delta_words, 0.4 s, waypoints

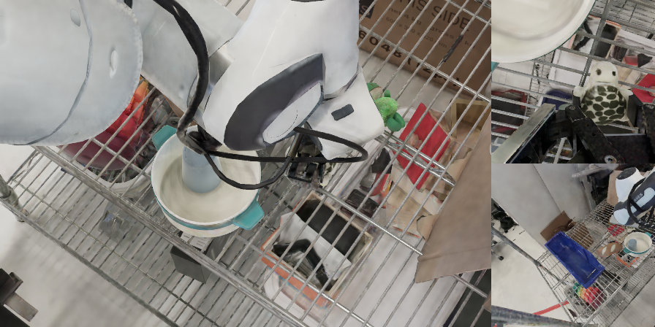R 90 887 405, 12 99 -5, 33 1 94, 48. Camera 912, 0 91 41, 100 0 0

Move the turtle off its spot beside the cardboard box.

R down 12 away 1 cw 1 tipleft 1 close 40
